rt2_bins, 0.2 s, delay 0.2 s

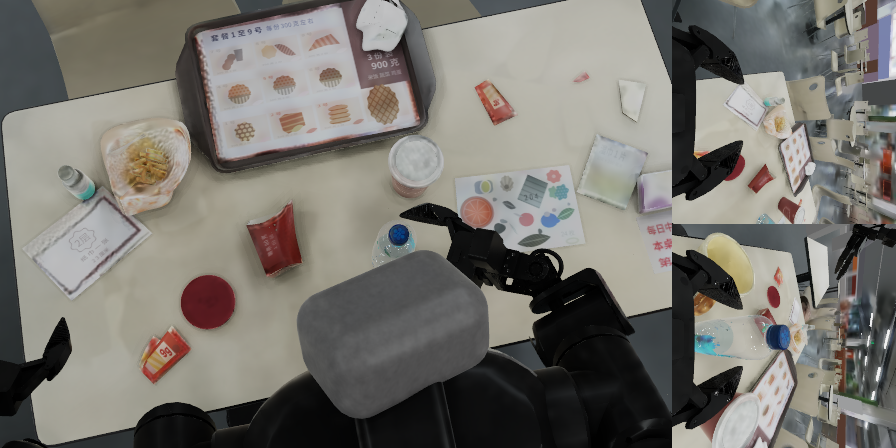R 291 -71 118, 45 79 -42, 87 -50 0, 92. L 266 456 230, 76 -28 -59, -35 -94 0, 92. Camera 48 55 1422, 21 -4 -98, -18 -98 0

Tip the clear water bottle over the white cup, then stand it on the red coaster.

0 128 128 128 128 128 127 111 128 128 128 128 128 128 0
